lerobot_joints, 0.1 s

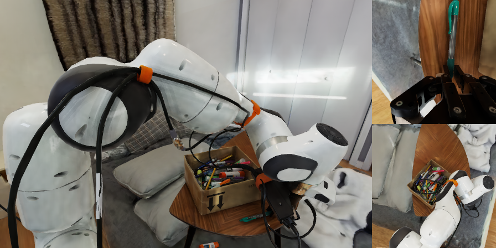R joints -22 7 -16 -123 23 125 -12, 460 -287 18, 11 24 -96, 61 75 26, 10. Camera -58 -335 566, 72 53 -45, 58 -82 -3
{"j1.pos": -22.0, "j2.pos": 6.6, "j3.pos": -16.1, "j4.pos": -123.1, "j5.pos": 22.9, "j6.pos": 125.2, "j7.pos": -11.9, "grip.pos": 12}

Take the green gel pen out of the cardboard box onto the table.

{"j1.pos": -21.9, "j2.pos": 6.5, "j3.pos": -16.2, "j4.pos": -122.6, "j5.pos": 22.2, "j6.pos": 124.3, "j7.pos": -11.2, "grip.pos": 39}
